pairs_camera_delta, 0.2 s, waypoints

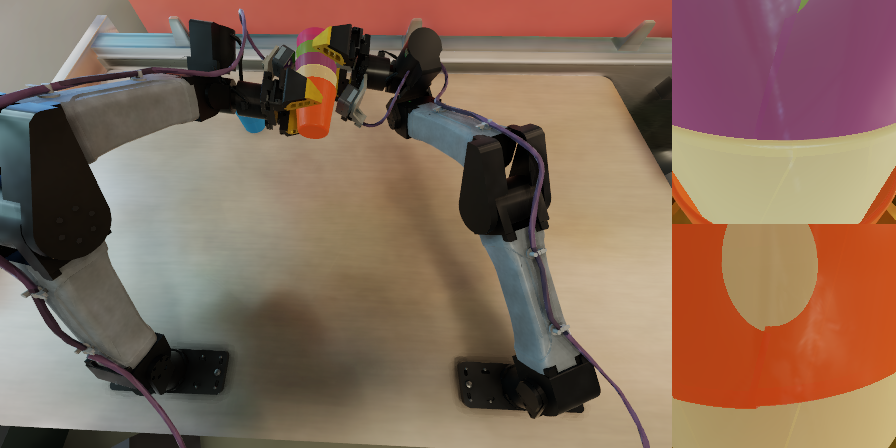R -34 -301 499, -99 -10 -13, 14 -16 -98, 72. L -40 -209 487, 99 9 14, 15 -13 -98, 66. Camera 559, -1 -41 -91

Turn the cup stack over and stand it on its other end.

R: position x=-5 y=+4 z=+2 rotation rx=-13.1 ry=-1.6 rz=-3.5 grip=-6 | L: position x=+1 y=-5 z=-14 rotation rx=-13.7 ry=-2.6 rz=-3.0 grip=-6
